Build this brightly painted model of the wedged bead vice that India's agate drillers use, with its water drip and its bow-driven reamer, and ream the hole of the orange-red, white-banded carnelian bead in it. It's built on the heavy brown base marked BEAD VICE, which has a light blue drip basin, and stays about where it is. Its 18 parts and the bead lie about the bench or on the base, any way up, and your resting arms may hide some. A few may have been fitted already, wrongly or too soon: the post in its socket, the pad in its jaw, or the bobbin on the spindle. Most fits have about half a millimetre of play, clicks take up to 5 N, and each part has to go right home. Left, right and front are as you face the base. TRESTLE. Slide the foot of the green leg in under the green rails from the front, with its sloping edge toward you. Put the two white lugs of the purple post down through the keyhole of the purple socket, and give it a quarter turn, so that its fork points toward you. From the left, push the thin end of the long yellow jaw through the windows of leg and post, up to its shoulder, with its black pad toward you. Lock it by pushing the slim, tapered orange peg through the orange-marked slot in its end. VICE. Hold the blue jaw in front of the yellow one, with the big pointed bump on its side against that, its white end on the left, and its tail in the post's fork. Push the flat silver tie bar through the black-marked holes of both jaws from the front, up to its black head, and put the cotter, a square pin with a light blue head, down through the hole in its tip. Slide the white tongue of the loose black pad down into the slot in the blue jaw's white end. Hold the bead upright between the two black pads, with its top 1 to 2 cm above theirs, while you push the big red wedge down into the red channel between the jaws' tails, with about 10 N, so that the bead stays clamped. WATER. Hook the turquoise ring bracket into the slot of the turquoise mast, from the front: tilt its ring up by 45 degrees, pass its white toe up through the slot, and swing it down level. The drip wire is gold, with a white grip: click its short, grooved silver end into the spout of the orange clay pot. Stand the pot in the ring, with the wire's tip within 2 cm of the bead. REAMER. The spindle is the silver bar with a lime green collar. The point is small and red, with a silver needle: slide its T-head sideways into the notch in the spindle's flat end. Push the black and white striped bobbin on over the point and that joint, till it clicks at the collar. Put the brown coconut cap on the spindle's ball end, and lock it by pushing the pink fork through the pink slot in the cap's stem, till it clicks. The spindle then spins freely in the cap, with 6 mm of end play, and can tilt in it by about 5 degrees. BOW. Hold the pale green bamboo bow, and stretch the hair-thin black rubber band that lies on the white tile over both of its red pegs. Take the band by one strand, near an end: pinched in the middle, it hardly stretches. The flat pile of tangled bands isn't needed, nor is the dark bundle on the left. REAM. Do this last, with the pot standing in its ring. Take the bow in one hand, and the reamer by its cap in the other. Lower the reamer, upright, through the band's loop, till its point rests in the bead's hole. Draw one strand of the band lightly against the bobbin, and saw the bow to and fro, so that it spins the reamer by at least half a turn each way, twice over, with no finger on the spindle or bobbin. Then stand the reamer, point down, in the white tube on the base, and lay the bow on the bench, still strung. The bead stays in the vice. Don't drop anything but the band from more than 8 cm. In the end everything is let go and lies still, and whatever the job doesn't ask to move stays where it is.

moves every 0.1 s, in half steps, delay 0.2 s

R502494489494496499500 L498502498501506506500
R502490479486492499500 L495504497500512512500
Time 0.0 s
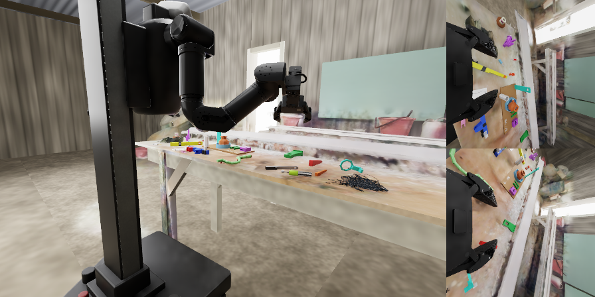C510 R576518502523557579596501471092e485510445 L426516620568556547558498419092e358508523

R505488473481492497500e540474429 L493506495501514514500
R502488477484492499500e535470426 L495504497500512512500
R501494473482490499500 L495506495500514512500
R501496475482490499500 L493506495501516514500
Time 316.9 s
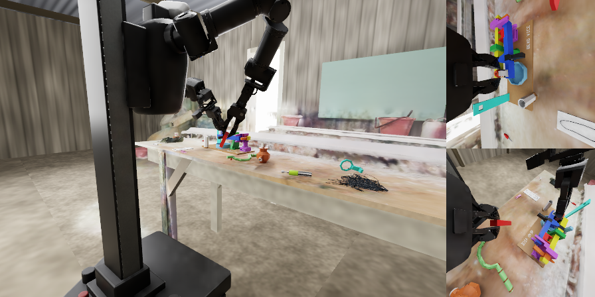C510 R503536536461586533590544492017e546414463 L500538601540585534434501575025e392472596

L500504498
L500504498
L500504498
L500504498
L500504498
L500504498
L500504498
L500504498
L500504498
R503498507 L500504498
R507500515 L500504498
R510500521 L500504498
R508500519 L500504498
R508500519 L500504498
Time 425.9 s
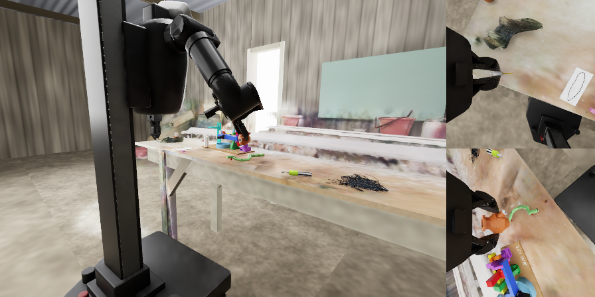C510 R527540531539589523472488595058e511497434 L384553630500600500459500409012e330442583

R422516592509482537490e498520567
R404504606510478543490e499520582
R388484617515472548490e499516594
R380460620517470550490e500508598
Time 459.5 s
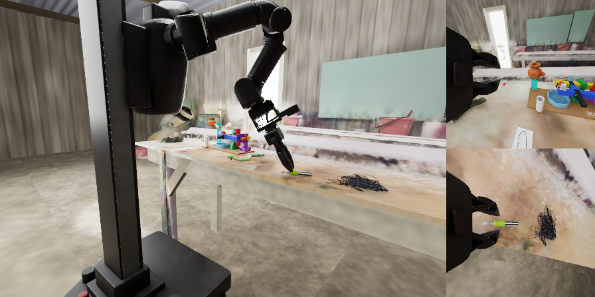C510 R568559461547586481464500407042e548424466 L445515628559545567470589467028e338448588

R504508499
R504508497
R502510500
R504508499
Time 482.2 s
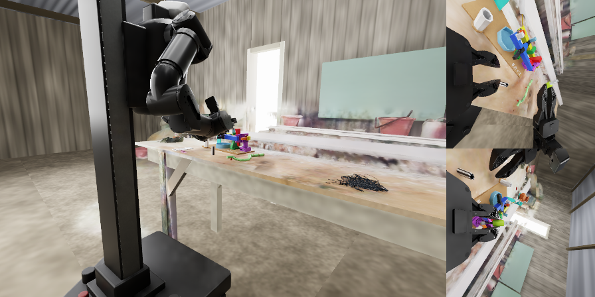C510 R511519551526503597588458478018e461495412 L475545569582556487487496401034e352461594

L495484548501492504500
L489488563500486508500
L491482581500484508500
L495486552501490504500
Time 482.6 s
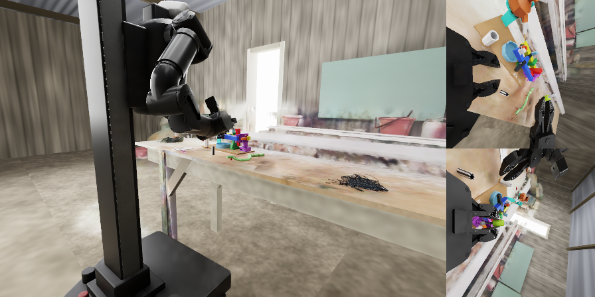C510 R511519551526503597588458478018e461495412 L473543579580560493495494400034e349457594

L494490554503490504500
L489492563500486508500
L489488581500482510500
L496488554501490504500
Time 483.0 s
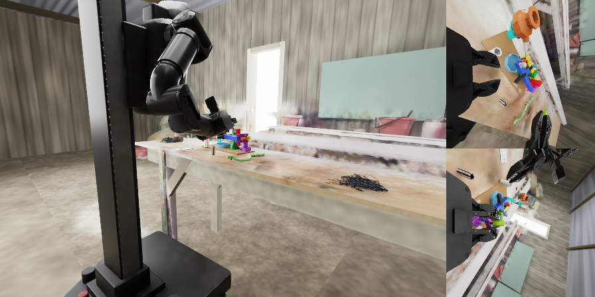C510 R511519551526503597588458478018e461495412 L472541590577563499504493400034e348454594

L494492554501490504500
L488496565500486508500
L489492581501484508500
L493492552501490504500
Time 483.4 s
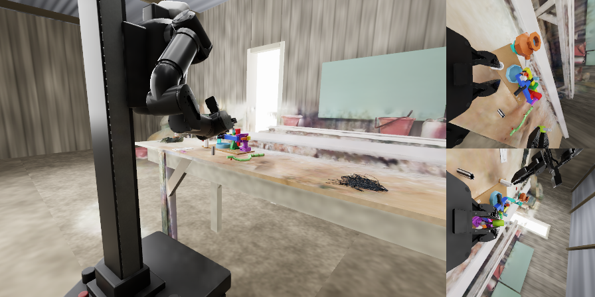C510 R511519551526503597588458478018e461495412 L470540602574567505513493401034e348452594

L493496550501490504500
L489500563500486508500
L490498579500484508500
L497494549501490504500
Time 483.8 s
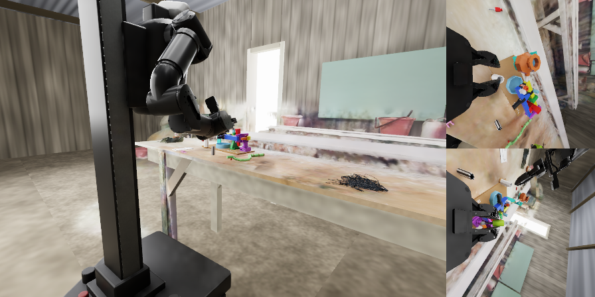C510 R511519551526503597588458478018e461495412 L467540613570571511522493403034e349451595

L495500550499490506500
L491506561498488509500
L490500579500484508500
L495498548501490504500
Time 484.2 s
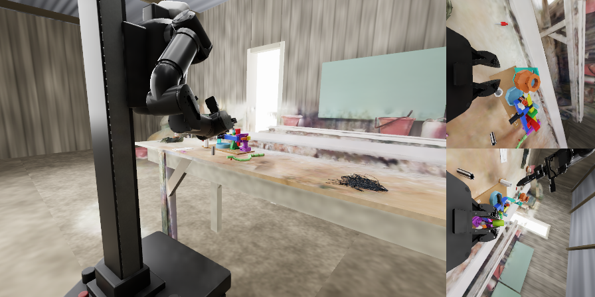C510 R511519551526503597588458478018e461495412 L466541625565575516531493405034e352451597

L495502550501490504500
L491510563499486506500
L490508577500484508500
L494502546499490504500
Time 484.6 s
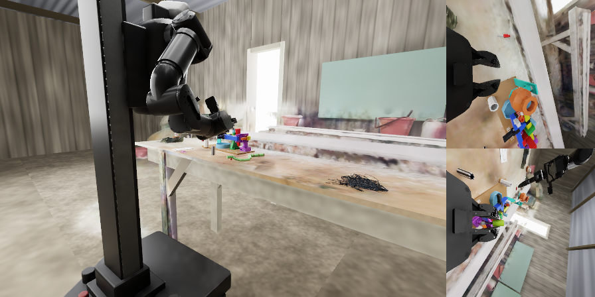C510 R511519551526503597588458478018e461495412 L464542636560577521539494408034e355451598

L494504546499490504500
L491512561498488509500
L490512575500484508500
L497504547501490504500
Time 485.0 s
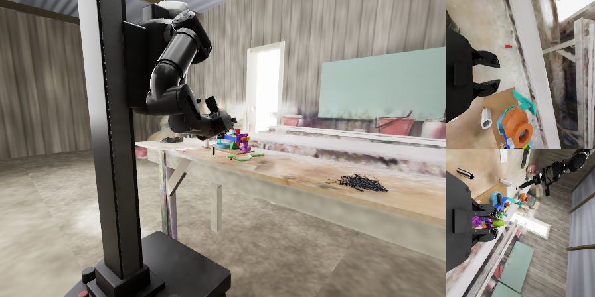C510 R511519551526503597588458478018e461495412 L462545647554581524547495412034e360451600

L494510544499490504500
L492518556497488507500
L490518565500486508500
L494510544499490506500
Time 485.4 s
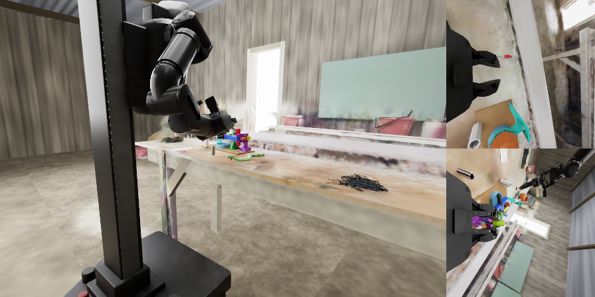C510 R511519551526503597588458478018e461495412 L460548658548583528554497416034e367452602

L494512532499494504500
L494516532498494502500
L491518530499492504500
L492516524499494504500
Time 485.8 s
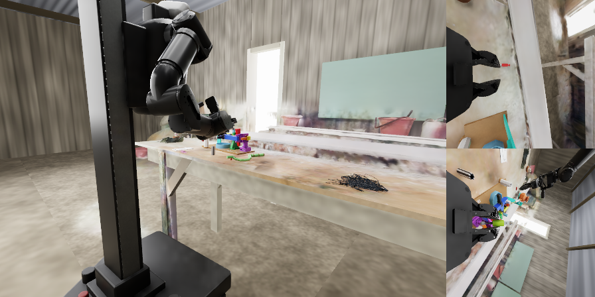C510 R511519551526503597588458478018e461495412 L459550667543585531560499420034e375454603

L497512517
L495510515500496502500
L494510511
L498508509498496502500
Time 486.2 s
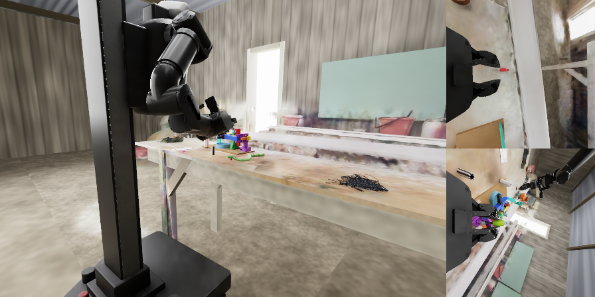C510 R511519551526503597588458478018e461495412 L458553672540586532563500422034e380455603

L498506511
L498506509
L496504511500498502500
L497502507
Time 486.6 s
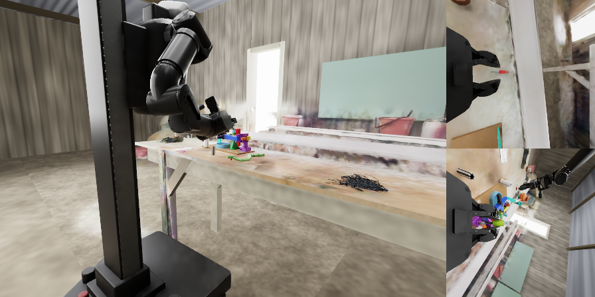C510 R511519551526503597588458478018e461495412 L458555674539586532564500423034e383456603

hold
hold
hold
hold
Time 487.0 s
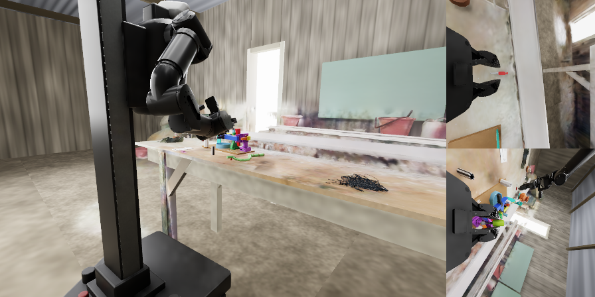C510 R511519551526503597588458478018e461495412 L457555675538587533565500424034e384456603

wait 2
L503510504
L507518507
L509516502
L507514503
L507514505
L507516503
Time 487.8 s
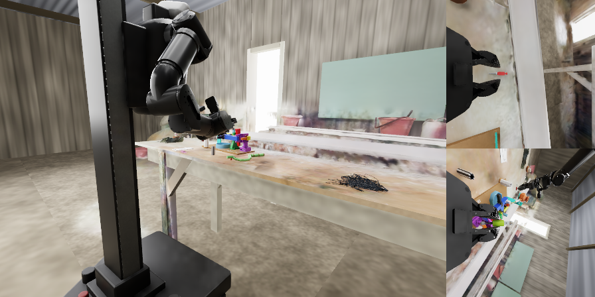C510 R511519551526503597588458478018e461495412 L458557676538587533565501424034e387457602

L506510501
L504508501
L505510503
L507512503
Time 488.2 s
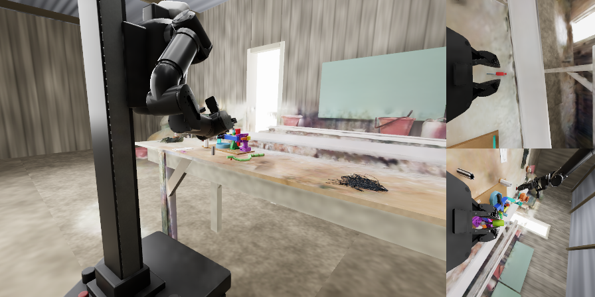C510 R511519551526503597588458478018e461495412 L459560677538587533565501424034e390459602

L507512503
L506510501
L502506500
hold
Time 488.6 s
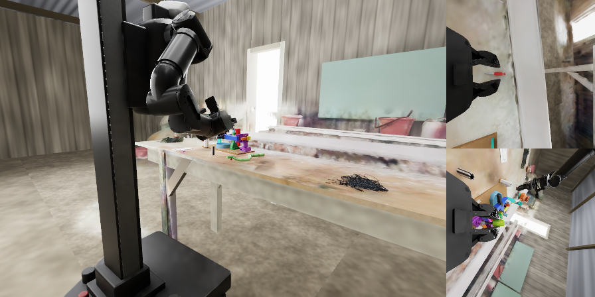C510 R511519551526503597588458478018e461495412 L460561678538587533565501424034e392460601

hold
hold
L502500500500500500466
L502500500500500500466
L502500500500500500476
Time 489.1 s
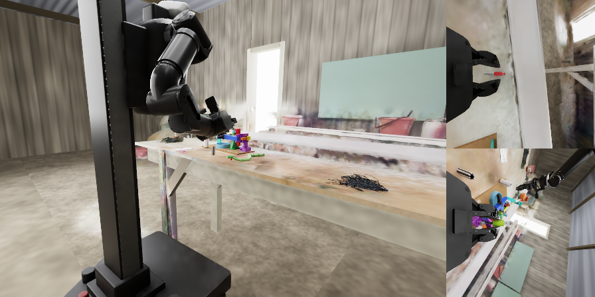C510 R511519551526503597588458478018e461495412 L460562678538587533565501424029e393460601

L500500500500500500490
L500500500500500500490
L500500500500500500490
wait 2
L500482500
L500464500
L503450504
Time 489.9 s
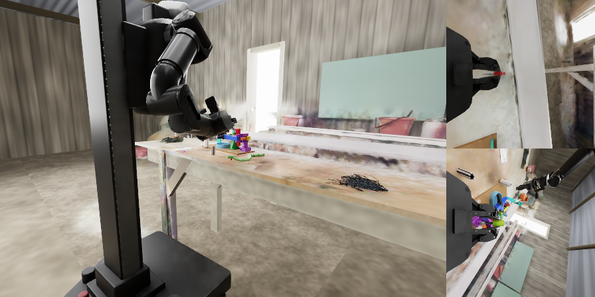C510 R511519551526503597588458478018e461495412 L460562677537587533565501424011e393460601

L503448504
L502468502
L502486502
L500498500
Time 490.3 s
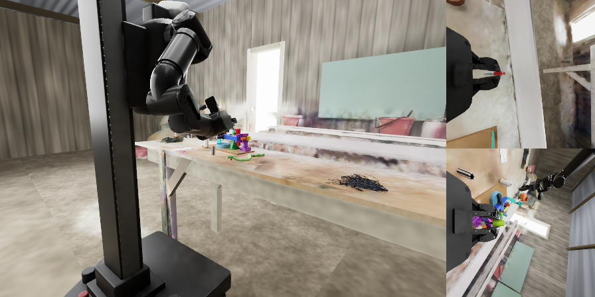C510 R511519551526503597588458478018e461495412 L460554677537587533565501424011e389456603

hold
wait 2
R495496507502496498490e505504503
R479484530502488491490e511514514
R456466559503478481490e522526530
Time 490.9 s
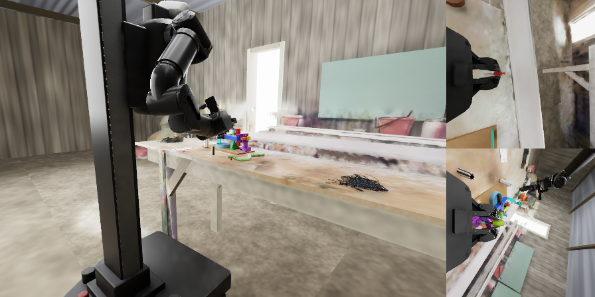C510 R511519552525503597588458478018e462496413 L460553677537587533565501424011e389455603

R434448582503468471490e533536545
R420438594503460461490e542542561
R409434600501456453490e553546576
R407436601500456445490e561544588
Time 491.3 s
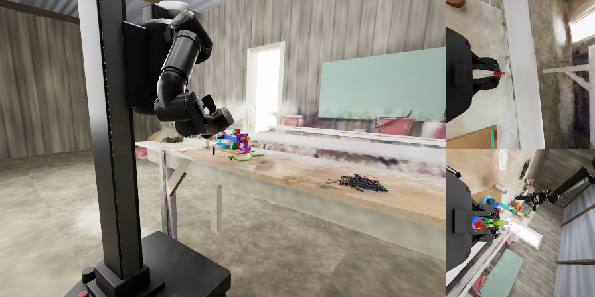C510 R500513564507500600582444494018e467501420 L460553677538587533565501424011e389455603

R410442596498456435490e569538599
R423450588495460428490e575530608
R446458581492468424490e576518610
R469458575492476422490e578506612
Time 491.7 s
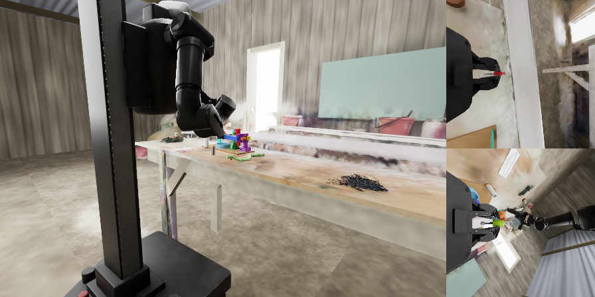C510 R481503583476509597549415520018e479508437 L460553677538587533565501424011e389455603

R496458568493486420490e577492610
R520456561494494422490e572482604
R539448554492500426490e569472597
R549440546496506434490e561468588
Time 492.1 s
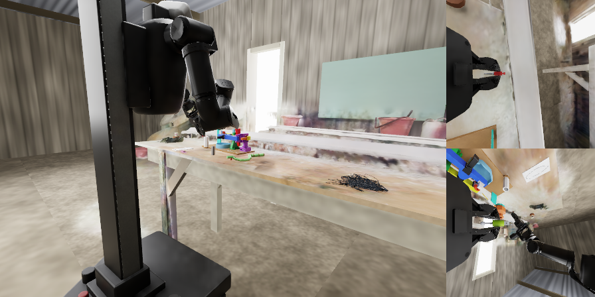C510 R477498597474533591492406532018e494509459 L460553677538587533565501424011e389455603

R552436537499510441490e550466572
R548442526499512453490e539468558
R536448518502510467490e530474543
R520466510503506481490e517484525
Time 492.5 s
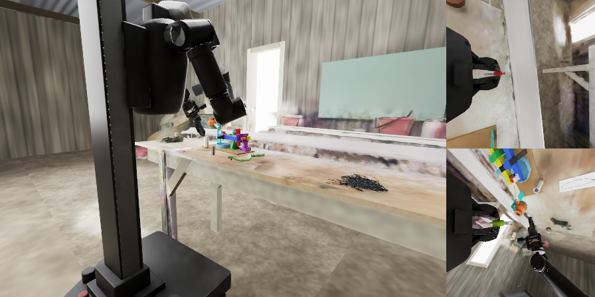C510 R488488605498544590453420538018e505504475 L460553677538587533565501424011e389455603

R507486505500502492490e508492511
hold
hold
hold
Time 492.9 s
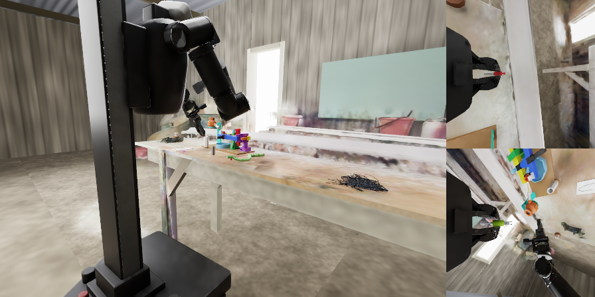C510 R492483607507543590445426539018e508500480 L460553677538587533565501424011e387455603

hold
L486478478511504496490
L483476477513504495490
L472468460517508495490
L481458451529510491490
L477456441533512490490
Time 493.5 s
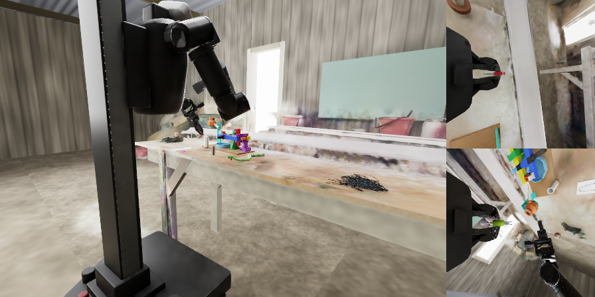C510 R492483607507543590445426540018e508500480 L457549675540583539564506423011e376454602

L482462436531512492490
L488460437531512490490
L492462434529512491490
L491464432529510493490
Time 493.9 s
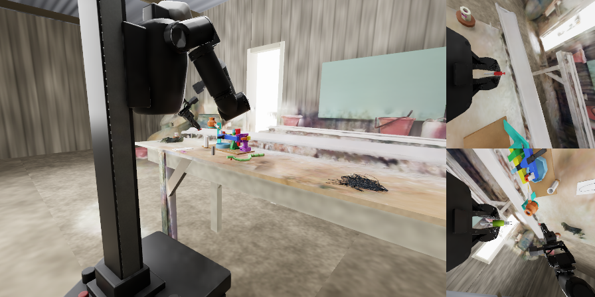C510 R492483607507543590445426540018e508500480 L454538666548568555559521422011e356452598

L501460431531510492490
L505460428531512490490
L508460425529512491490
L506462426529510493490
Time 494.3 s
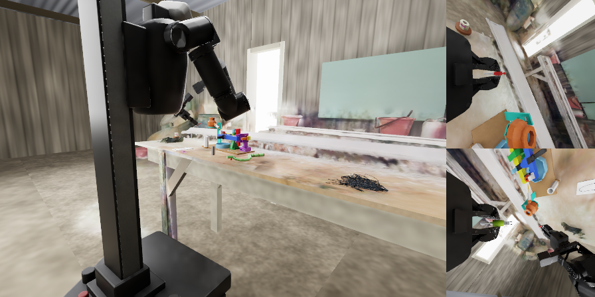C510 R492483607507543590445426540018e508500480 L453528655557549566555536425011e346451593

L516458424529510493490
L518458421529510493490
L526454420529512491490
L529454417529512491490
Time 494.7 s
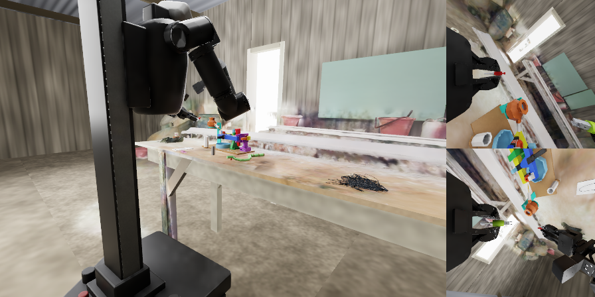C510 R492483607507543590445426540018e508500480 L455517641564529572553551432011e342452591

L535452414529512491490
L536454412529512491490
L542452411529510493490
L546452410529510493490
